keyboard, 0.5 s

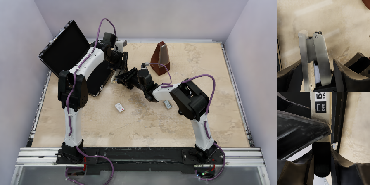R -108 859 558, -70 29 65, 29 95 -12, 25. L -96 857 613, 41 86 30, 89 -31 -33, 54. Camera 955, 0 88 48, 100 0 0

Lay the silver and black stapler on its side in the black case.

R> r1 x25 L> a1 r1 s1 q1 j1 x11
